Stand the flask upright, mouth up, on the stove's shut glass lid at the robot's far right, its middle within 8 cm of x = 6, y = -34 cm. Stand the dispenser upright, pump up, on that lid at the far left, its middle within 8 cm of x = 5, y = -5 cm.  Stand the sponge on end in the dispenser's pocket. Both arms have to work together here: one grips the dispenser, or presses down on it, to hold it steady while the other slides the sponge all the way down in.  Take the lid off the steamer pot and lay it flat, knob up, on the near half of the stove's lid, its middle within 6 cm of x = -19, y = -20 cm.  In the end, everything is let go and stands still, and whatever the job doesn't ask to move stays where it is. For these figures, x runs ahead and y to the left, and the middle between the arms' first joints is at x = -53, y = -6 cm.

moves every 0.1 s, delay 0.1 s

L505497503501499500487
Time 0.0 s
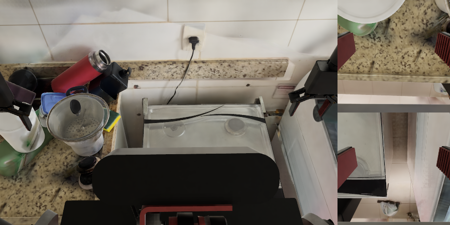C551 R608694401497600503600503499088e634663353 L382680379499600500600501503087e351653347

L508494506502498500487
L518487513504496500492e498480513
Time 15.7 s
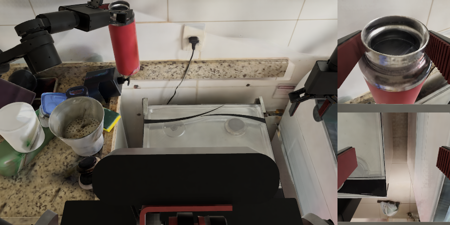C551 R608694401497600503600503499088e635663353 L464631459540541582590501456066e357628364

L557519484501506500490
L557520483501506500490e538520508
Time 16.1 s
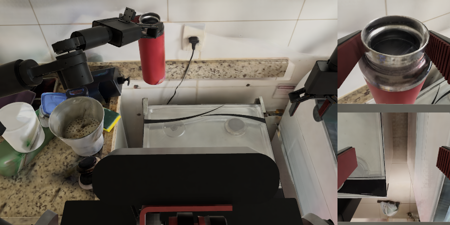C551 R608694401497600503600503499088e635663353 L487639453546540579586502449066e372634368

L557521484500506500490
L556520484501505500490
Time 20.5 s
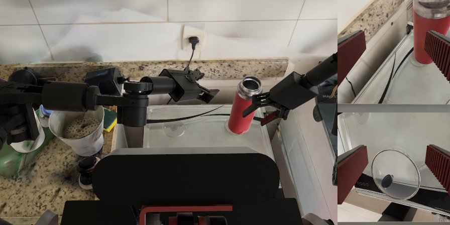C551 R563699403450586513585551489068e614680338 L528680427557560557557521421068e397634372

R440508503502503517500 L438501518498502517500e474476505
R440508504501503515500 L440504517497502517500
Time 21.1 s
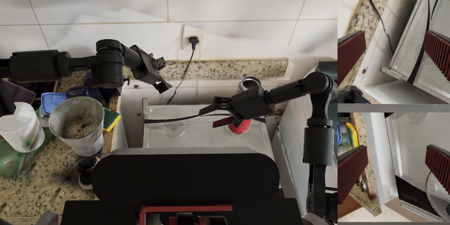C551 R525704407427565520564576487068e595687322 L491684438532580550538538416068e384619375

R441507512501501507500e494498499 L446516526498503519500
R443509514502499504500 L449520529498502519500e509498502
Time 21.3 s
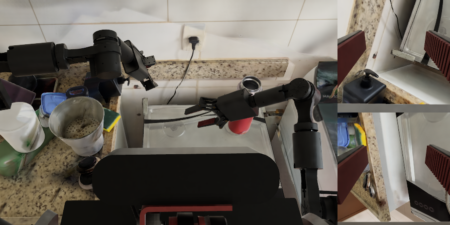C551 R513706409424561521560579487068e592687320 L479687443521585549530542414068e383616375

R442508514502499503500 L451523530498502519500e514503502
R441506515501500504500e487492513 L457523527498502517500
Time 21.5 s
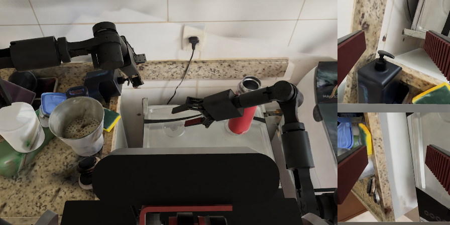C551 R502708413422559522558581488068e589686321 L466691450509588548522545413068e385615376

R441507515501500504500e492491517 L464520523498501515500
R441507514502499503500 L475513517499501510500
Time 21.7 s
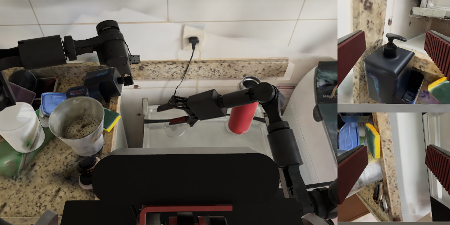C551 R488709415420556522555583488068e585684323 L458696456499589546515546412068e388616376

R443507515501500502500 L484509511499500506500
R449505515501500503500e487486520 L492504505
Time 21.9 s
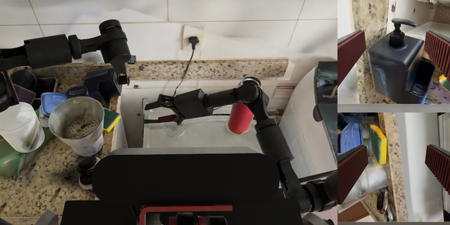C551 R478711420419554523553584489068e582681326 L453699459493589545511546412068e390616376

R454504511501499503500e494486521 L498501501
R469504507
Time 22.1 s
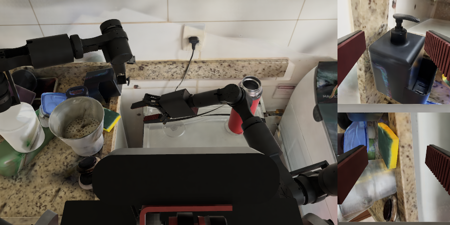C551 R466712421418552523551585490068e578678330 L452700460492589545511546412068e391616376

R481504505
R490500502e503497507
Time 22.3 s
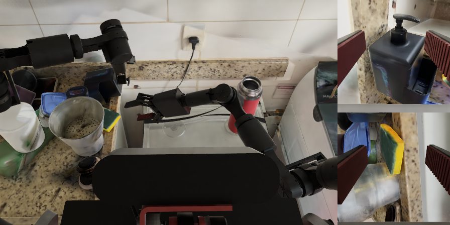C551 R461713424418552523551585490068e577676333 L452700460492589545511546412068e391616376

R497500501e507500504
hold
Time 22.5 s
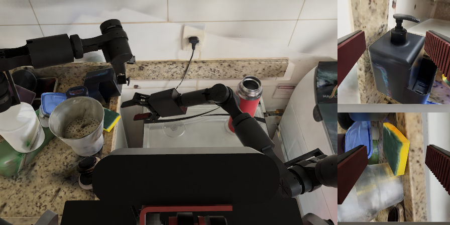C551 R458713423417551523550586491068e577675334 L452700460492589545511546412068e391616376

hold
hold
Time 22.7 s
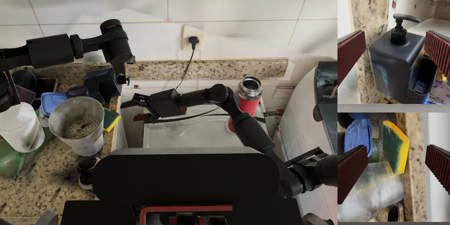C551 R458713423417551522551586490068e577675335 L452700460492589545511546412068e391616376

hold
R498503501502500504484 L498507502
R495506503503500507484 L495513504500500499500
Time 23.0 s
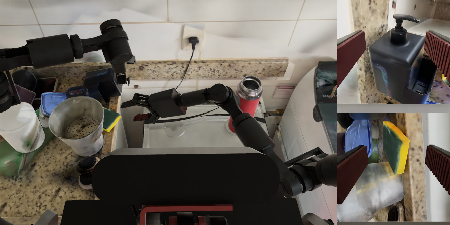C551 R458713423417550523550586492066e577676334 L452700460492589545511546412068e391616376

R492512503502501511489 L493521506500499498485
R489515504503500515500e502502498 L492527507500499499485
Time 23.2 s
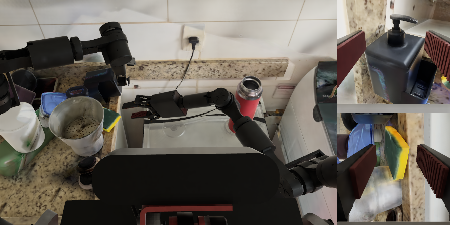C551 R458714425414545525545589496049e577676333 L451703460493589545511545411067e391617376

R488515504502500516500e496496504 L494526508500499500490
R489516505501501516500 L497523509
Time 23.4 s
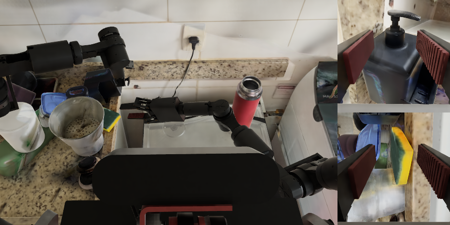C551 R455718426409534526535594500050e576676333 L449708462493589545512545412051e390620376

R486512506499501511500 L499518508
R483506505497501507500 L499516507
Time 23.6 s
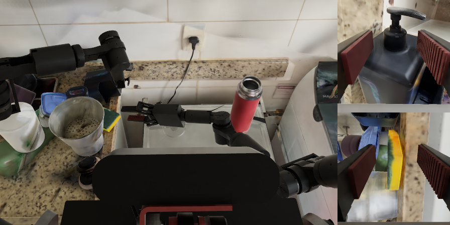C551 R454722428407525527527596502050e573674335 L449712464493589545513545412053e392622375

R484503503499500503500 L499509504
R485500504 L499503500
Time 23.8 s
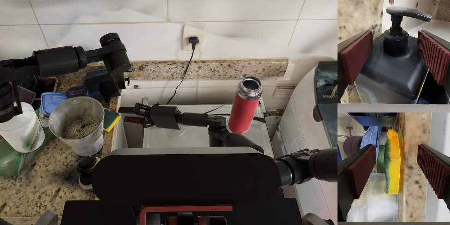C551 R451723429406522527523597502050e569669339 L448715465492589545513546412053e393623375

R491500501499500501460 L500500500500500500460
R496498500499500501460 L500500500500500500460
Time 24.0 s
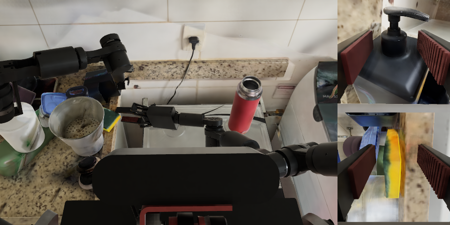C551 R448724429406522527523597501045e566665342 L448715465492589545513546412047e393623375

R499499500500500500461 L500501500500500500460
R499500499500500500481 L500501500500500500472
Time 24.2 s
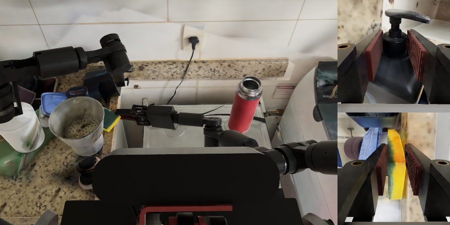C551 R448723429406521527522597501016e566664343 L448715466492589545512546412028e393623375

R500500499500500500490 L500500500500500500472
R499500499500500500490 L500500500500500500472
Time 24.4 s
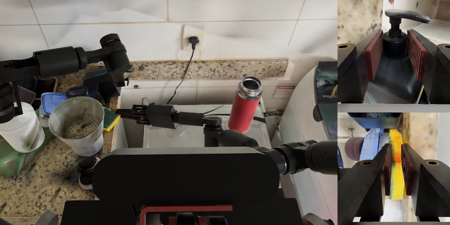C551 R448723430406521527522598501011e566664343 L448715466492589545512546412028e393623375

R499500500500500500490
hold
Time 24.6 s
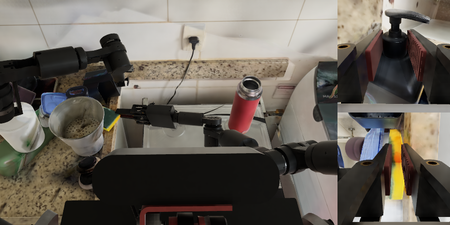C551 R448723430406521527522598501011e566664342 L448715466492589545512546412028e393623375

hold
hold
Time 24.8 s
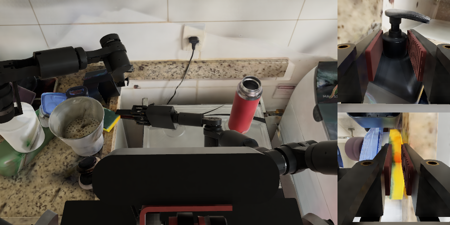C551 R448723429406521527522598500011e566665342 L448715466492589545512546412028e393623375

hold
R506497499
R512493498
R524488497
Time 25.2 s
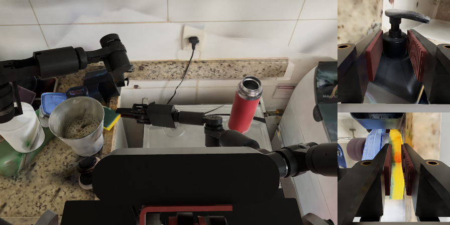C551 R449721430406520527521598500011e568667340 L448715466492589545512546412028e393623375

R534484497
R540481494500501497490 L504494500500500497490
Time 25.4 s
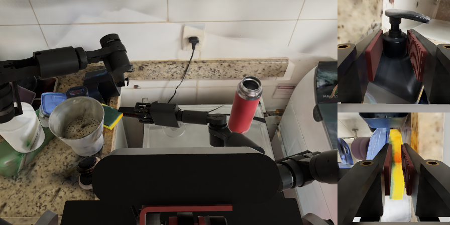C551 R453717428406520527520598499011e573673335 L448715466492589545512546412028e393623375

R547484493496503494490e557528482 L507488500500500494490
R551484489493504490490e566521488 L514475500500500488490
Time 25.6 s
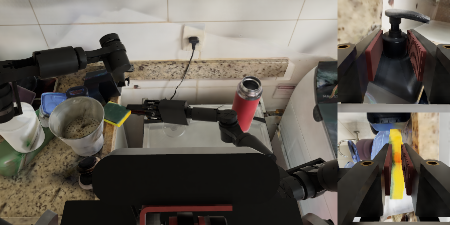C551 R462713427407523527522597494011e582679331 L450715465495589545513545412028e392623375

R554488485490505486490 L519464500500500483490
R556488484489507483490 L521457500501500480490
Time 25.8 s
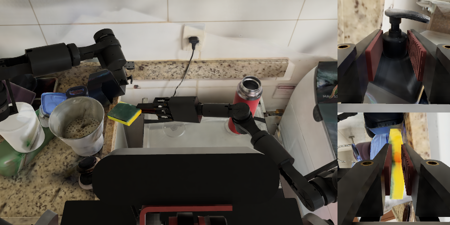C551 R472710425410532528528595484011e595683329 L454710464504590544518543411028e387622375

R557487484488508482490 L523455500501500478490
R559489484487508481490 L523460498502499476490
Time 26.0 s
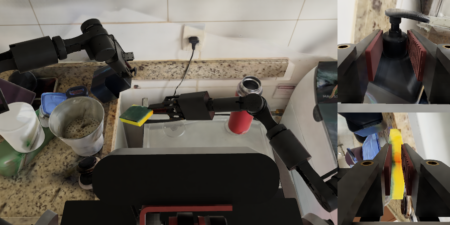C551 R483707420416545529538588471011e605683330 L459700464518588545524540412028e379620374

R558486484486507482490 L522466497502497475490
R558486485485507482490 L519478495503496475490
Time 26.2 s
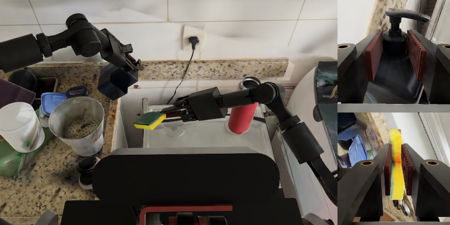C551 R495706415425560526547578458011e610682333 L465692464533582546533536413028e372621372

R557485485484508482490e502481532 L518488494503494474490e464530477
R557485485484508482490e498478533 L518495491503493473490e468537473
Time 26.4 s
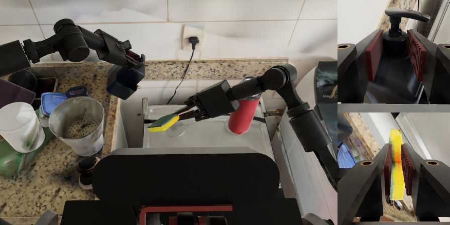C551 R507704411434572522554565446011e612678340 L470687463547573550543531415028e364625368

R556483485485508483490 L516500489504493474490
R549485487487507485490 L519506482505491476490
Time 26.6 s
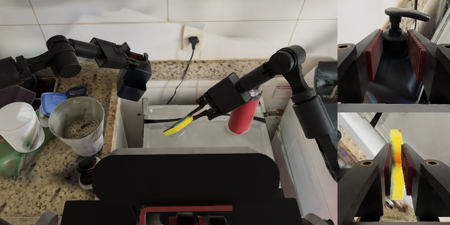C551 R519701407446583515558550435011e612674346 L474686462557561555554523419028e358633362

R542488489488506487490 L521511475505488477490
R529491493491505492490 L526517465506486482490
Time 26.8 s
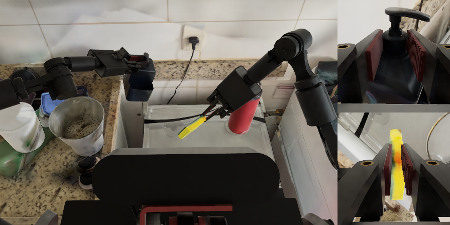C551 R529698404456589510559537428011e612669352 L476686459561548563565515425028e356646353

R513495498497502497490 L518518473503490492490
R510496498498501497490 L521517468503488490490
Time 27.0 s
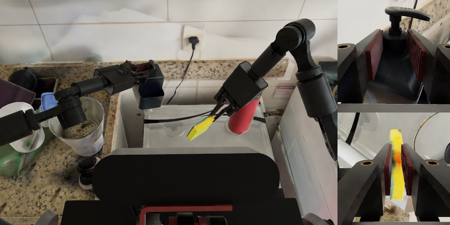C551 R534697403461592506558530425011e612666355 L482689452560539570572510432028e362665341

R508498498498501498490 L525518462505483489490
R502499501 L530529452503481490490
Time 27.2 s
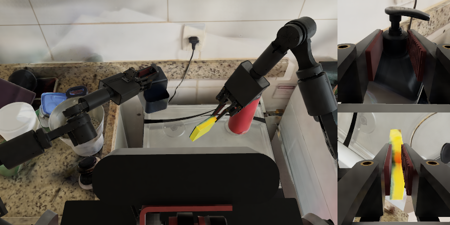C551 R536696403462592505558528424011e612665356 L485691448555531578580509440028e373677328

L529531456502486493490
L521533466501490495490
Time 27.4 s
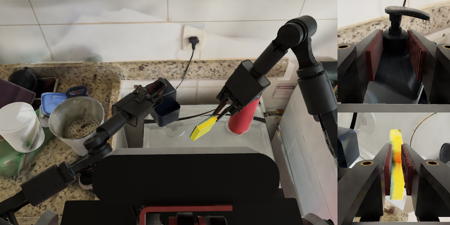C551 R536696403462593505558528424011e612665356 L492697438547526584587503451028e390688308

L516531476500495498490e514502479
L512530483e491499506
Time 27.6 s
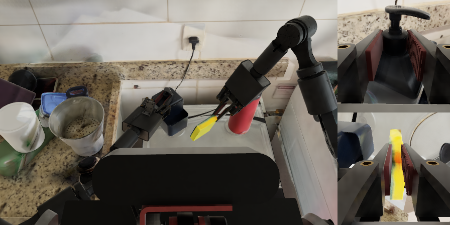C551 R536696403462593505558528424011e612665356 L496703431542524587590499457028e399690297

L505519493502501502490
L501514499
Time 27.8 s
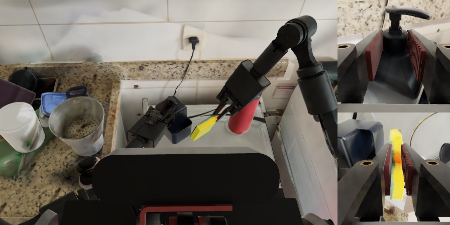C551 R536696403462593505558528423011e612665356 L498709428542524587590499457028e398690297

L500511500e488498517
L500510500e485497522
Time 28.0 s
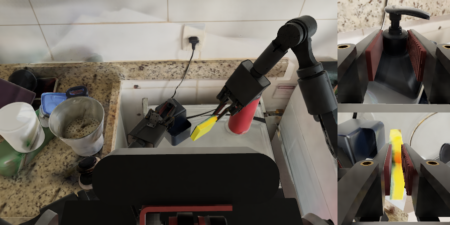C551 R536696403463593505558528423011e612665356 L498712428542524587590499457028e396690298

L502505500
hold
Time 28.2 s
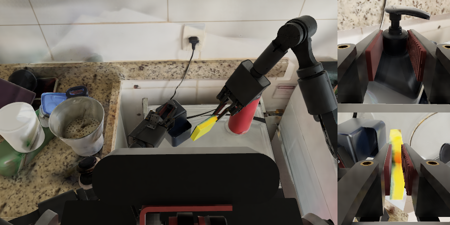C551 R536696403463593505558528423011e612665356 L499712428543523587590500456028e393689302

hold
hold
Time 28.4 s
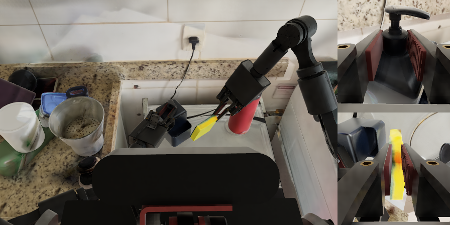C551 R536696403463593505558528423011e612665356 L499713428543523587590500456028e393689303

L500498500500500500540
L500497500500500500540
L500497500500500500540e491497515
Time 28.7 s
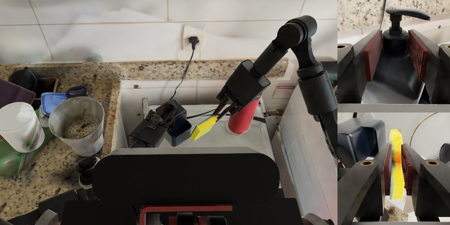C551 R536696403463593505558528423011e612665356 L499713428542523587590500456041e393689303

L500497500500500500529e489496519
L500497501499503502514
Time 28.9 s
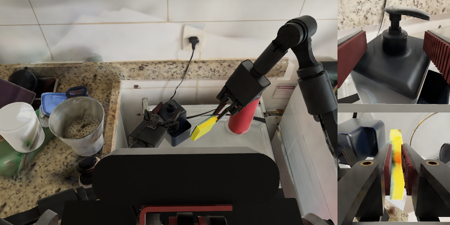C551 R536696403463593505558528423011e612665356 L498712428542524587590500457069e391689305

L500498500497506503507
L501499500494510504500
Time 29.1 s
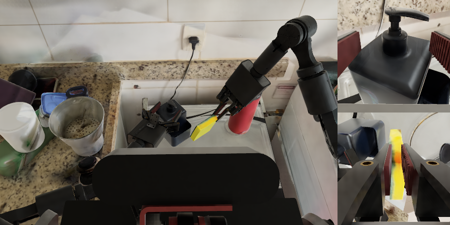C551 R536696403463593505558528423011e612665356 L498712428544526586589501454078e389688308

L501499500491514505500e462481543
L500497500489519507500e450464566
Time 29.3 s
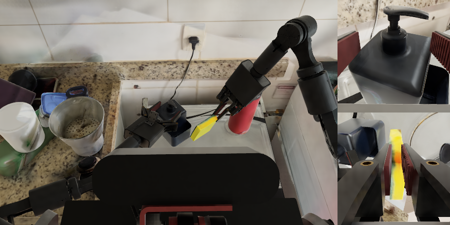C551 R536696403463593505558528423011e612665356 L499713428550532580584502446079e383685314

L497496502489522510500
L499497500490524509500
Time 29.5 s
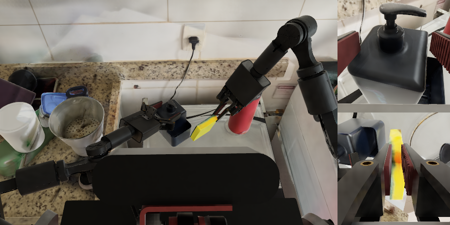C551 R536696403463593505558528423011e612665356 L499713427559542568575501434079e373677328

L495495505494525509500
L497497504495524509500
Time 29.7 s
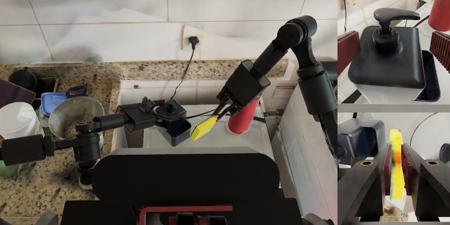C551 R536696403463593505558528423011e612665356 L500713425569550552560501420079e364662345

L497497505497523510500
L495495509498513506500
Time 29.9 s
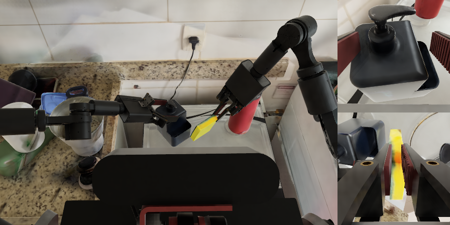C551 R536696403463593505558528423011e612665356 L500714424573557537544501410079e361642359

Re504497502 L496493509498509504500
Re504497503 L498496506500508503500
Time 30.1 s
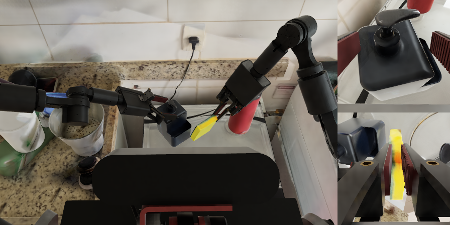C551 R536696403462593505558528423011e612665357 L499714425574561529536501407079e365625368

L496499508500508504500
L499495505500509504500
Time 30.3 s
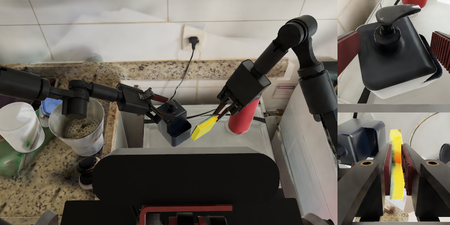C551 R537696403462593505558528423011e613665357 L499714426574562524530501405079e372610373

L493499507501508505460
L499497504502508503460e525479503
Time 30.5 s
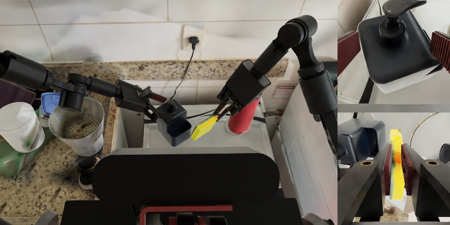C551 R537696403462593505558528423011e613665357 L498713427574565520525500403074e381599376

R494501504498500498490 L501498501501505502460e512492501
R489502509497501497490 L500500501501502501460
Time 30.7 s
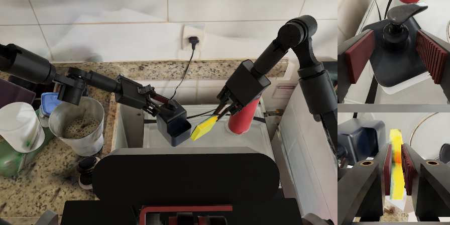C551 R536696403463593504558527423011e612664357 L498713428574566517521501402040e386596376

R478504517495501496490 L499502500501501500470
R469506523493501494490 L498503500500500500473
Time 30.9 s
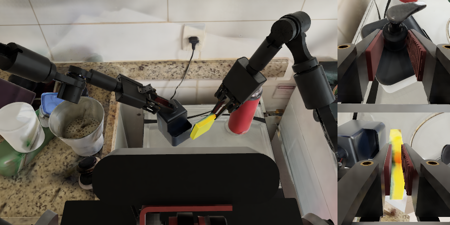C551 R534697406466594502558523422011e609661360 L498713427574566516520502402028e386595376

R465506526492501493490 L498504499500500500473
R464505526492501494490 L498504499500500500473
